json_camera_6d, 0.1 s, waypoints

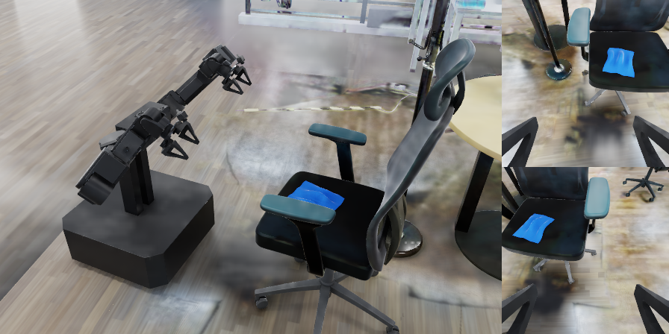R -208 -63 1585, 79 60 15, -27 55 -79, 99. L -26 -350 2010, 75 65 10, -35 52 -78, 99. Base. Camera 1208, 0 -83 -56
{"right": {"position": [-0.208, -0.063, 1.585], "rotation": [0.558, -0.581, -0.593, -0.267, 0.550, -0.791], "gripper": 0.099}, "left": {"position": [-0.026, -0.350, 2.010], "rotation": [0.556, -0.551, -0.623, -0.350, 0.525, -0.776], "gripper": 0.099}, "base": [0.000, 0.000, 0.000]}

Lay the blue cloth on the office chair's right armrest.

{"right": {"position": [-0.208, -0.063, 1.585], "rotation": [0.550, -0.590, -0.591, -0.262, 0.550, -0.793], "gripper": 0.099}, "left": {"position": [-0.027, -0.350, 2.010], "rotation": [0.563, -0.545, -0.621, -0.351, 0.523, -0.777], "gripper": 0.099}, "base": [0.004, 0.003, -0.003]}
